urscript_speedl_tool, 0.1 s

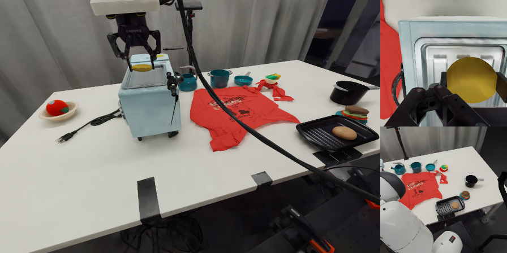R -156 150 494, -1 100 5, -98 1 -20, 64. Camera 404, -2 62 78, 100 3 0

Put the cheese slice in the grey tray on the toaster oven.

speedl(in_tool([-0.005, 0.002, 0.001, 0.00, 0.00, 0.00]), a=5)
rq_move(101)
